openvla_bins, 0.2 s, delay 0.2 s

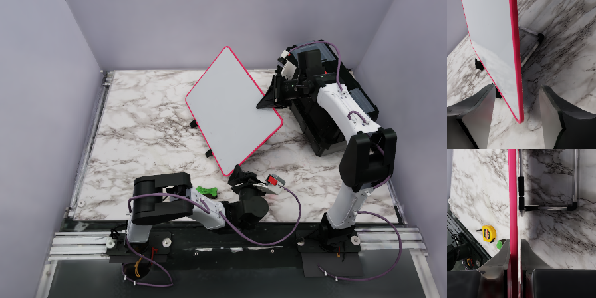R 128 -149 931, -75 0 66, 66 11 75, 5. L 70 73 924, 17 -81 56, 73 49 48, 44. Camera 946, 0 -51 -86

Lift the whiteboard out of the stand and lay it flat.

128 128 128 128 128 128 0 128 128 128 128 128 128 121
